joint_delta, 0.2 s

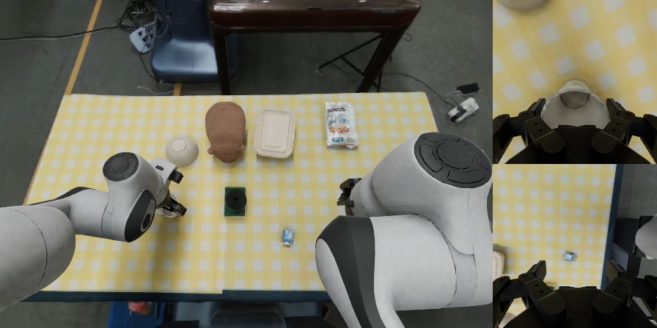R joints 1 -39 0 -154 -1 113 45, 329 -249 295, -2 -1 -100, -100 -2 2, 85. L joints 9 12 -14 -147 7 159 -28, 446 205 51, 0 0 -100, -47 -88 0, 85. Camera 234 -42 864, 39 0 -92, -3 -100 -1

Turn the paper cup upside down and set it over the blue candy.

L498503505500508503494500
